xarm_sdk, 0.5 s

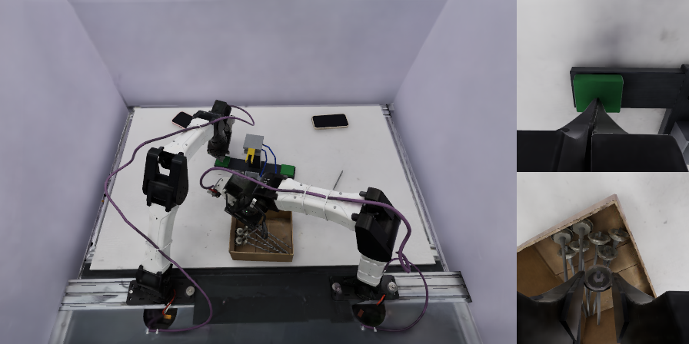R 189 39 103, 21 32 -93, 87 -50 2, 31. L 467 145 42, 30 -6 -95, -18 -98 0, 0. Camera -158 15 926, 53 -1 -85, -2 -100 0
right.set_servo_cartesian([189.1, 38.6, 103.3, 178.7, -22.1, 60.5])
right.set_gripper_position(274)
left.set_servo_cartesian([466.7, 144.8, 42.0, 179.8, -17.8, -10.5])
left.set_gripper_position(0)

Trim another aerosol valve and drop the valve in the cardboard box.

right.set_servo_cartesian([190.7, 44.1, 98.8, 179.8, -23.0, 62.3])
right.set_gripper_position(0)
left.set_servo_cartesian([470.8, 143.8, 12.2, 180.2, -16.9, -10.5])
